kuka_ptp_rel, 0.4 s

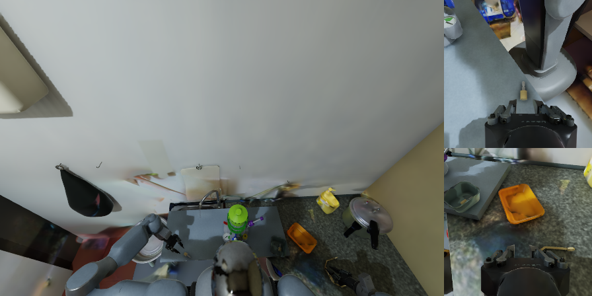R joints 33 -51 -91 94 45 -1 -52, 118 -594 98, 59 21 -78, 28 -96 -5, 28. L joints -22 -8 77 -105 -16 -18 70, 263 290 83, -27 -42 -87, -84 54 0, 33. Camera -41 38 1313, 70 -3 -72, -5 -100 -1

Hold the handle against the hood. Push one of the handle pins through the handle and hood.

R: PTP_REL {A1 -0.05, A2 -0.12, A3 -1.97, A4 -2.48, A5 -2.28, A6 0.51, A7 2.18}
R: GRIP(28.2)
L: GRIP(33.7)
